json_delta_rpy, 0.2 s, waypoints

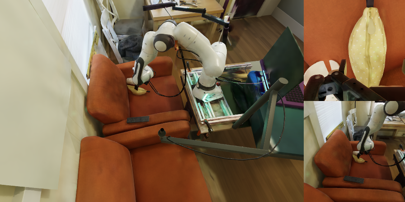R 472 -292 106, 10 -5 -99, 45 89 0, 88. Camera 470 644 1278, -7 -54 -84, -99 14 0

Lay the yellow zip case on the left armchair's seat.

{"arm": {"position": {"x": 6.9, "y": -7.0, "z": -54.7}, "rotation": {"roll": -0.2, "pitch": -0.3, "yaw": 0.4}}}
